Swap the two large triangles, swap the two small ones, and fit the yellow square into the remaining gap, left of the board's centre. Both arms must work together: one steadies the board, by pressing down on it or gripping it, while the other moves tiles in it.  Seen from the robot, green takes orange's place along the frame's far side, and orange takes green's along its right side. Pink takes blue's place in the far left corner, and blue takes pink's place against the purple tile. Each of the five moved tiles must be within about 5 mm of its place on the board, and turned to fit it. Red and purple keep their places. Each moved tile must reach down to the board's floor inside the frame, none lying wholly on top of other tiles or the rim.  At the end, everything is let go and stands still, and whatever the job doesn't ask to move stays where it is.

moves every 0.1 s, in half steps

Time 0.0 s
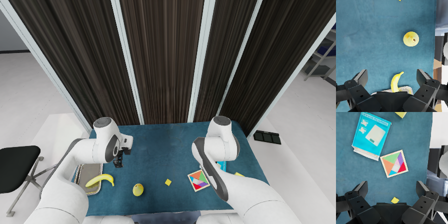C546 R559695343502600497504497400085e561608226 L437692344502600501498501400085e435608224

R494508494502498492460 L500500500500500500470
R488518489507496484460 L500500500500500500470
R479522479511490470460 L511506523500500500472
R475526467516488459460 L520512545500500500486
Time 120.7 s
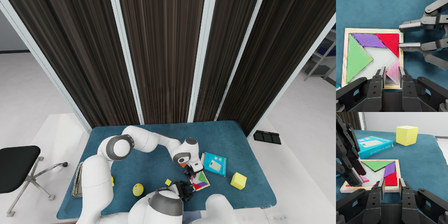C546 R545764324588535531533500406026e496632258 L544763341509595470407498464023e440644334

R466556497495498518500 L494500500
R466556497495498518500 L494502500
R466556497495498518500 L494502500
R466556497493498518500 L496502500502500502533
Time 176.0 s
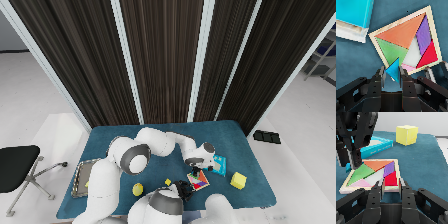C546 R545764324588535531533500406026e496632258 L547759346484599497501497400023e462630319

R468556495493498516500 L527506435501436526490
R468556495493498516500 L529512443501442522490
R468556495493498516500 L524514457499456518490
R468556495493498516500 L521518467497464514490
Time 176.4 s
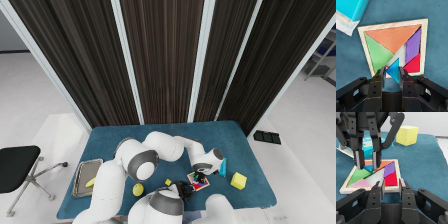C546 R545764324588535531533500406026e496632258 L549759338475597496528503404023e469631316

R468556495493498516500 L517516479494478508490
R468556495493498516500 L515516487492486504490
R468556495493498516500 L514514491490492502490
R468556495493498516500 L514514493490494502490
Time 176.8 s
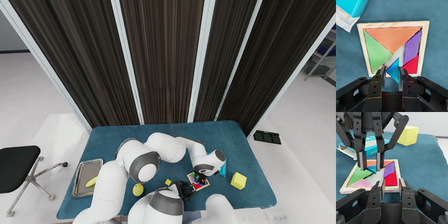C546 R545764324588535531533500406026e496632258 L549759337473596496533505406023e471631315

R468556495493498516500 L514514491490494502490
R468556495493498516500 L516512491490494502490
R468556495493498516500 L516514491490496502490
R468556495493498516500 L514512495492498500490
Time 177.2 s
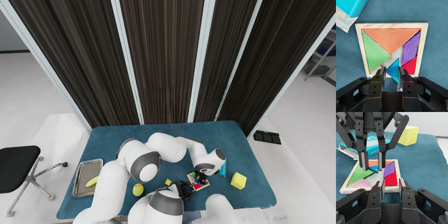C546 R545764324588535531533500406026e496632258 L550760336472596492536503407023e472632316

R468556495493498516500 L510510496
R468556495493498516500 L504506500
R468556495493498516500
R468556495493498516500 L496494502
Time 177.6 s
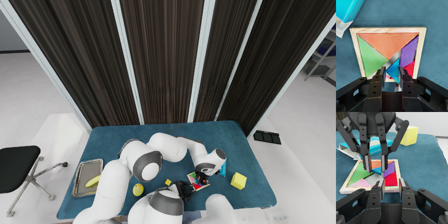C546 R545764324588535531533500406026e496632258 L552762336473596490536501407023e473634317

R468556495493498516500 L496492502
R468556495493498516500 L496492500
R468556495493498516500 L496492500
R468556495493498516500 L496494500
R468556495493498516500 L496494500
R468556495493498516500 L496494500
R468556495493498516500 L496494500
R468556495493498516500 L496494500
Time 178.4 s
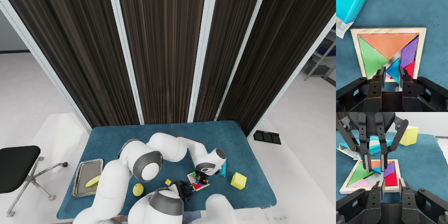C546 R545764324588535531533500406026e496632258 L552762336473596490536501407023e473634317

R468556495493498516500 L496494498
R468556495493498516500 L494496498
R468556495493498516500 L494498496
R468556495493498516500 L494500496
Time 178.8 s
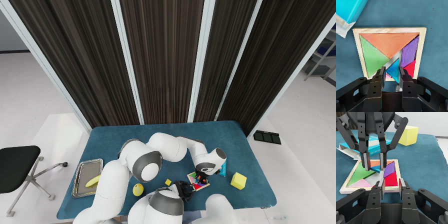C546 R545764324588535531533500406026e496632258 L552761336473596491536501407023e473634316

R468556495493498516500 L496502496
R468556495493498516500
R468556495493498516500
R468556495493498516500
R468556495493498516500
R468556495493498516500 L500506502500502500490
R468556495493498516500 L500510500
R468556495493498516500 L500516500
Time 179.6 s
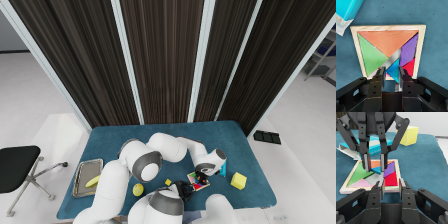C546 R545764324588535531533500406026e496632258 L551761335472596491536501407023e472633316

R468556495493498516500 L500522502
R468556495493498516500 L502520504
R468556495493498516500 L504520506
R468556495493498516500 L506518506
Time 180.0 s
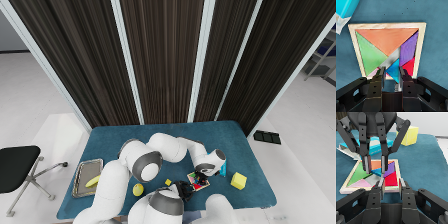C546 R545764324588535531533500406026e496632258 L550762335472595490535501406023e472633316

R468556495493498516500 L506518506
R468556495493498516500 L508518506
R468556495493498516500 L508518506
R468556495493498516500 L506516506
R468556495493498516500 L506516504
R468556495493498516500 L506512502
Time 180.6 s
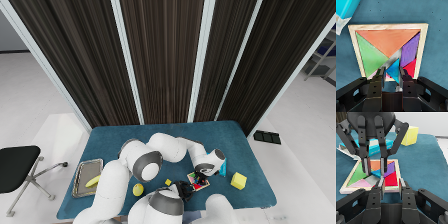C546 R545764324588535531533500406026e496632258 L550763335473596490536500407023e473634317

R468556495493498516500 L506508502
R468556495493498516500 L506504504
R468556495493498516500 L508500506
R468556495493498516500 L506498506
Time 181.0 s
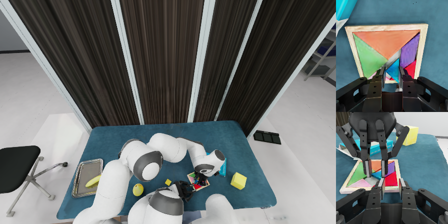C546 R545764324588535531533500406026e496632258 L551764335473596491534501406023e473635317

R468556495493498516500 L506498504
R468556495493498516500 L502498502
R468556495493498516500
R468556495493498516500
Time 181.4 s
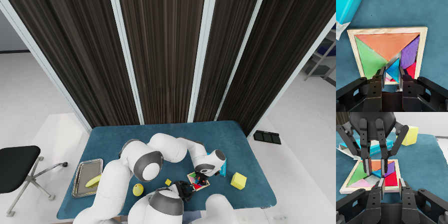C546 R545764324588535531533500406026e496632258 L551764336473596491534501406023e473635317

R468556495493498516500
R468556495493498516500
R468556495493498516500
R468556495493498516500
R468556495493498516500
R468556495493498516500
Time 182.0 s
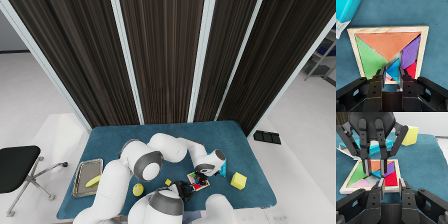C546 R545764324588535531533500406026e496632258 L551764336472596491535501406023e473635317

R468556495493498516500
R468556495493498516500 L504500496
R468556495493498516500 L506500494
R468556495493498516500 L508502490
R468556495493498516500 L510502490
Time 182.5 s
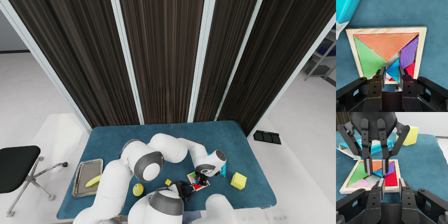C546 R545764324588535531533500406026e496632258 L552764335472596491535501406023e474635317

R468556495493498516500 L511502488
R468556495493498516500 L513502489
R468556495493498516500 L510502494
R468556495493498516500 L510502496
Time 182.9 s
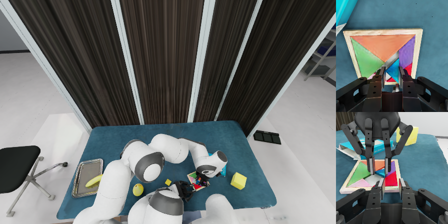C546 R545764324588535531533500406026e496632258 L553764334472596492535502406023e474635317

R468556495493498516500 L510504496
R468556495493498516500 L510504496
R468556495493498516500 L510504496
R468556495493498516500 L510502498
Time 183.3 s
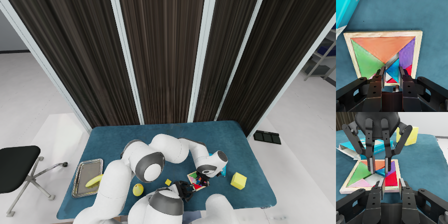C546 R545764324588535531533500406026e496632258 L553764334472596491535502406023e475636317

R468556495493498516500 L510502498
R468556495493498516500 L510502498
R468556495493498516500 L510502498
R468556495493498516500 L510502498
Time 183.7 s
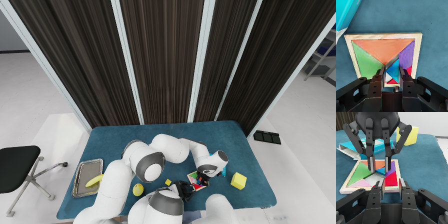C546 R545764324588535531533500406026e496632258 L554764335472596491535502406023e475636317

R468556495493498516500 L510502498
R468556495493498516500 L510502498
R468556495493498516500 L510502498
R468556495493498516500 L510502498
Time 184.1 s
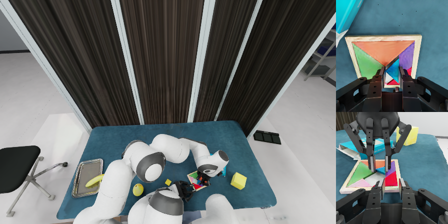C546 R545764324588535531533500406026e496632258 L555764335472596491535502406023e476637317

R468556495493498516500 L510504500
R468556495493498516500 L510504500
R468556495493498516500 L510502500
R468556495493498516500 L510502500
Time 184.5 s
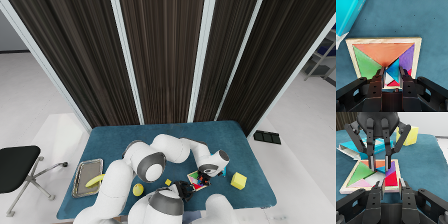C546 R545764324588535531533500406026e496632258 L556764335472596491535502406023e476638317

R468556495493498516500 L510500500
R468556495493498516500 L510500500
R468556495493498516500 L508500500
R468556495493498516500 L506500498
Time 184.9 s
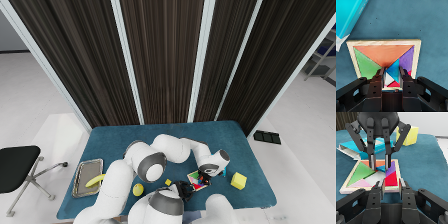C546 R545764324588535531533500406026e496632258 L557764336472596491535502406023e477638317

R468556495493498516500 L504502498
R468556495493498516500 L504502498
R468556495493498516500 L504502498
R468556495493498516500 L504502498
R468556495493498516500 L504502498
R468556495493498516500 L504502498
R468556495493498516500 L504502498
R468556495493498516500 L502502500498502498528
R468556495493498516500 L502500500498500498528
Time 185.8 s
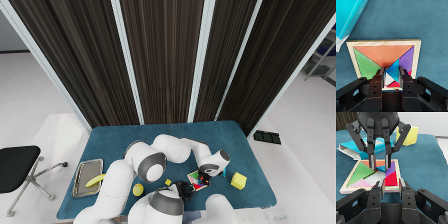C546 R545764324588535531533500406026e496632258 L557764336472596492535502406027e477638317

R468556495493498516500 L502500500498500498528
R468556495493498516500 L500500500500500498517
R474540497495498512500 L498480500500500498506
R480526497498498508500 L496460502
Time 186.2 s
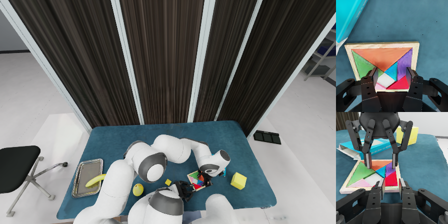C546 R545764324588535531533500406026e496632258 L558764336473596491534501406050e477639317

R488510497498500504500 L494460502
R494494500500500500500 L490462500
R490484498 L472454511500496500500
R486476497 L455442524502492500500
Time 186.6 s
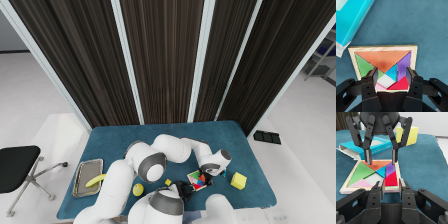C546 R545763324588535531533500406026e496631258 L560763337474596492535501406050e476638317

R472472491 L430432535504484498500
R463472486 L408424540506480496500
R457474484 L394426533506478494500
R465474482498496502500 L381436519508474492500
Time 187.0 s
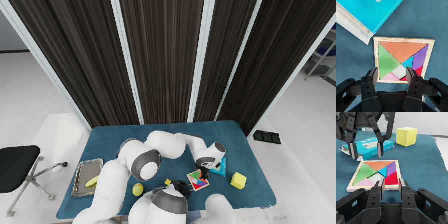C546 R540761323588536531533501406026e499628258 L553756345478597492542502409050e470632317

R477474481496494506500 L372446506510472492500
R489474481494492508500 L372454496510470492500
R507478482491488512500 L366464486512466493500
R523484481489486518500 L363470480512464493500
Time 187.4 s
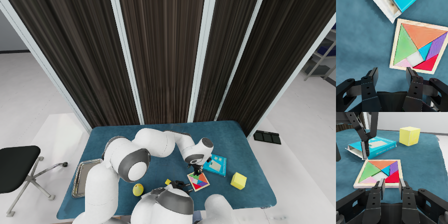C546 R538758323585539535537501407026e503624257 L541752349485599493553502415050e460623312

R531490479487484519500 L365476476512464493500
R539502478487486519500 L361484468512464493500
R541510480489486520500 L360492462510464494500
R539516484491488518500 L364496458510464494500
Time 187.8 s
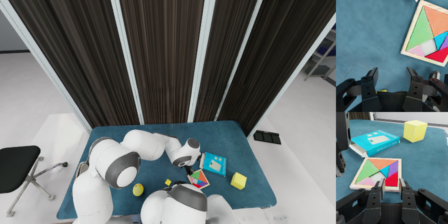C546 R543758323578548539544500410026e510617259 L527751348492600495565501424050e453615305

R533514487493492512500 L366506450510464494500
R524512491496494508500 L370512446510464494500
R516510495498494504500 L376516445510466496500
R508506498 L398512451508472500500
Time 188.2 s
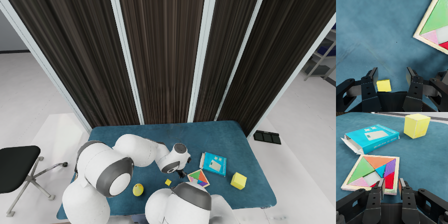C546 R546760322575553539547500412026e511616260 L515754343498600497575499434050e449610299

R506504500 L412512454506476500500
R504500500 L426512459506480502500
Re500500500 L432514461506482500500
Re500500502 L434514463504484502500
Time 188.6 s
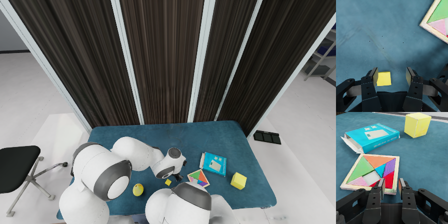C546 R547761322575553540548500412026e511616260 L510757339501600497579498439050e448608296

L433512469506484502500
L437506475506486504500
L441504479506488504500
L445502480506490506500
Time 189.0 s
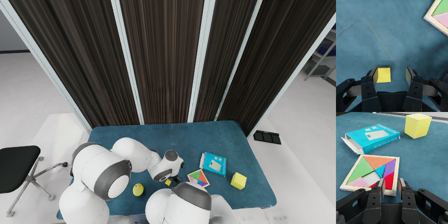C546 R547761321575553541548500412026e511616260 L508759336502600497581496442050e448608296

L447504478506490506500
L447506476508490506500
L449504478508492506500
L453502480506494506500
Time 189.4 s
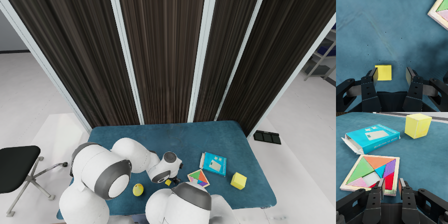C546 R547761322575553541548500412026e511616260 L506760335503600497582496443050e447608297

L457498482506494506500
L459496486506496506500
L461494486506496506500
L461496486506496506500
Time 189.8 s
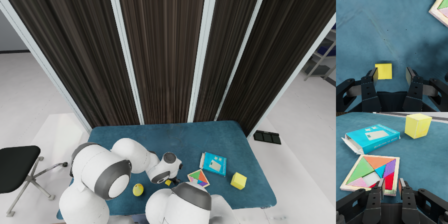C546 R547761322575553541548500412026e511616260 L505761334502600497583497444050e447608296

L462494488506496506500
L468494493506496504500
L480494497
L490494500
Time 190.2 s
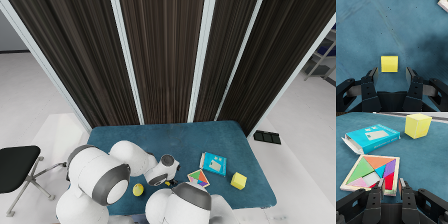C546 R547761322575553541548500412026e512616260 L501760333500600500584500445050e447607292

hold
L506502502
L508504500
L508504498
L508504498
L508504498
L508504498
L508504498
L508504498
L508504500
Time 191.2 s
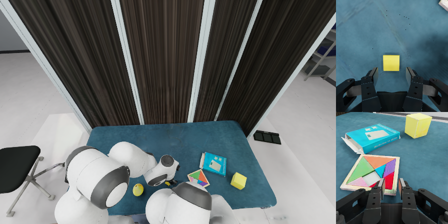C546 R547761321574553541548500412026e512616260 L500759333500600501584501445050e447606291

L506506500
L506506500
L504506500
L502504500
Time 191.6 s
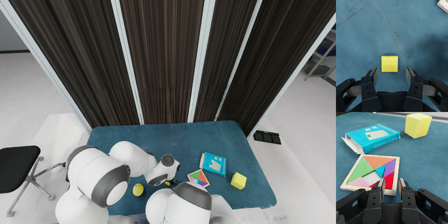C546 R547761321574553541548500412026e512616260 L501760333500600500584500445050e447606292

hold
hold
L496500502
L496498502
L494498502
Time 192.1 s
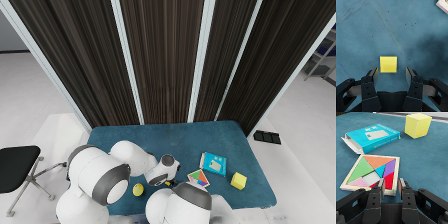C546 R547761321574553541548500412026e512616260 L501760333500600500584499445050e447607293

R500504502500500500476 L492506504
R500506504500500500476 L490514504
R502510506500500500477 L488522505500502500500
R502512508500502500491 L490528504
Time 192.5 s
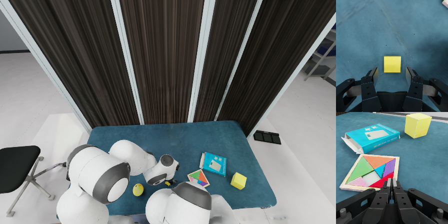C546 R547761321574553541548500412002e512616260 L499761334500600500584500445050e447607294

R502514510 L500532500
R499516512 L506530498
R497520512 L512524497
R497524514 L512518497
